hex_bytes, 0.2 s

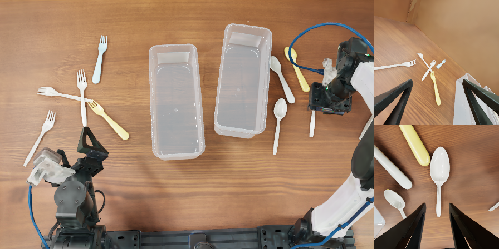R 389 852 316, 0 100 -1, 98 0 -18, 41. L -242 739 183, -30 26 92, 73 -56 40, 94. Camera 899, 3 95 30, 100 -3 0

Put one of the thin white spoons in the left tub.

81B8138748008008009247D884D8648F36AB82B000
